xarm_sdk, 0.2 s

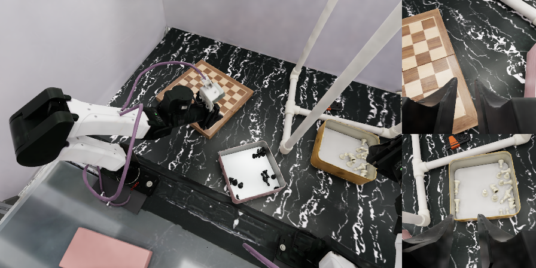R 269 -321 236, 90 -1 -43, -8 -98 -16, 30. L 286 106 119, 77 -57 -30, -60 -80 -4, 21. Camera -120 -10 712, 45 20 -87, 42 -91 1
right.set_servo_cartesian([268.7, -321.0, 236.3, -159.2, -62.9, -23.6])
right.set_gripper_position(274)
left.set_servo_cartesian([285.7, 106.5, 119.1, -171.8, -72.5, -44.9])
left.set_gripper_position(198)

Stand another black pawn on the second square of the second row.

right.set_servo_cartesian([268.7, -320.9, 236.6, -159.1, -62.9, -23.7])
right.set_gripper_position(271)
left.set_servo_cartesian([275.9, 81.2, 115.9, -173.9, -68.9, -42.0])
left.set_gripper_position(199)
